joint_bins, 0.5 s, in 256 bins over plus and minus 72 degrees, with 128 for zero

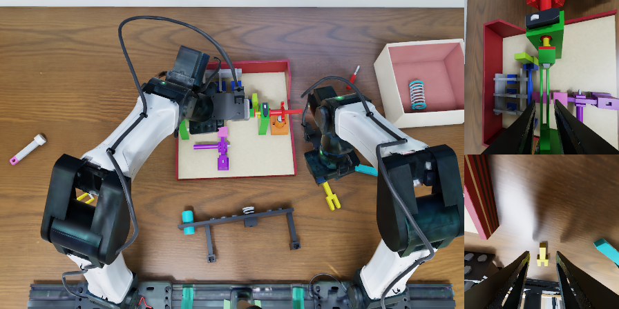R joints 14 109 67 -63 2 -5, 262 -196 31, -25 -9 -96, 33 -94 0, 39. L joints -21 108 77 -34 20 66, 393 47 99, 26 -45 -86, -96 -5 -26, 28. Camera 24 27 900, 32 0 -95, 0 -100 0

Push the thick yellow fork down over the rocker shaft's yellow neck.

127 130 124 134 128 127 110 128 128 128 128 128 128 79
